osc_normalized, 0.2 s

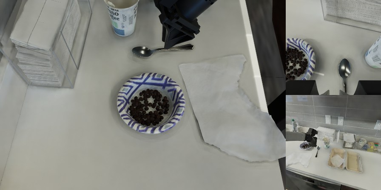R 513 -6 73, 63 20 -75, 27 -96 -2, 19. Camera 549 377 544, 3 -45 -89, -100 -8 1

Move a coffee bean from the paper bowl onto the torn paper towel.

[0.001, 0.168, 0.009, -0.016, 0.077, -0.015, 0.47]
